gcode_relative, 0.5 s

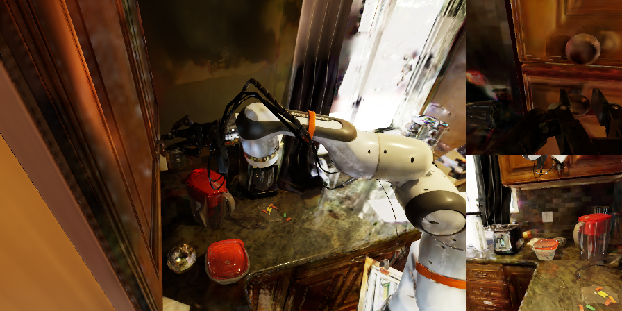R 784 218 584, 80 57 -18, 14 12 98, 27. Camera 303 596 922, 45 -70 -56, -84 -54 0

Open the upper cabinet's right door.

G91 G1 X-41.0 Y-71.5 Z-0.2 A0.0 B-0.1 C-1.4 S0.6
